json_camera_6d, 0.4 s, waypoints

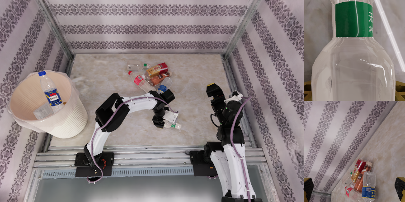R 297 -47 823, -9 -77 64, 49 52 70, 93. L 71 122 1002, 28 60 75, -38 79 -48, 51. Camera 950, 2 -49 -87
{"right": {"position": [0.297, -0.047, 0.823], "rotation": [0.867, -0.374, -0.329, 0.490, 0.523, 0.697], "gripper": 0.093}, "left": {"position": [0.071, 0.122, 1.002], "rotation": [0.882, 0.154, -0.445, -0.382, 0.787, -0.484], "gripper": 0.051}}

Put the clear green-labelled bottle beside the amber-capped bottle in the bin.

{"right": {"position": [0.297, -0.047, 0.823], "rotation": [0.866, -0.376, -0.329, 0.492, 0.524, 0.696], "gripper": 0.093}, "left": {"position": [0.043, 0.078, 0.926], "rotation": [0.903, 0.075, -0.424, -0.291, 0.831, -0.474], "gripper": 0.025}}
